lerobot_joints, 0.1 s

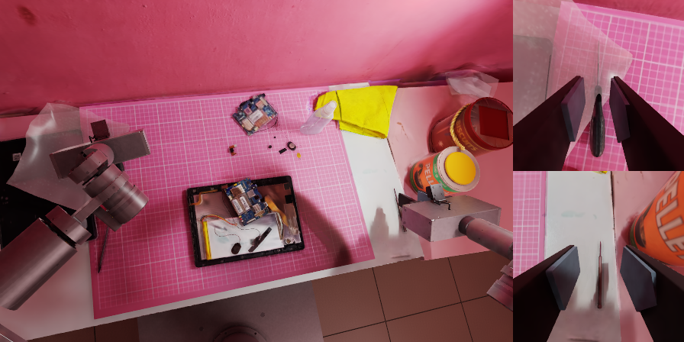R joints 104 -60 46 115 10 -84 -130, 354 -415 61, 47 -1 -88, -1 -100 0, 41. L joints -126 -98 147 -55 -4 71 -64, 575 221 28, 42 7 -91, 16 -99 0, 24. Camera 317 78 743, 21 -21 -95, -18 -97 17
{"right_j1.pos": 103.9, "right_j2.pos": -59.5, "right_j3.pos": 46.0, "right_j4.pos": 115.3, "right_j5.pos": 10.5, "right_j6.pos": -83.7, "right_j7.pos": -129.8, "right_grip.pos": 50, "left_j1.pos": -126.2, "left_j2.pos": -97.6, "left_j3.pos": 147.2, "left_j4.pos": -55.1, "left_j5.pos": -3.9, "left_j6.pos": 71.1, "left_j7.pos": -64.5, "left_grip.pos": 30}

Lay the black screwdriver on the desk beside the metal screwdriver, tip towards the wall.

{"right_j1.pos": 103.9, "right_j2.pos": -59.5, "right_j3.pos": 46.0, "right_j4.pos": 115.3, "right_j5.pos": 10.5, "right_j6.pos": -83.7, "right_j7.pos": -129.8, "right_grip.pos": 50, "left_j1.pos": -125.5, "left_j2.pos": -97.6, "left_j3.pos": 147.5, "left_j4.pos": -54.8, "left_j5.pos": -3.4, "left_j6.pos": 70.3, "left_j7.pos": -64.6, "left_grip.pos": 28}
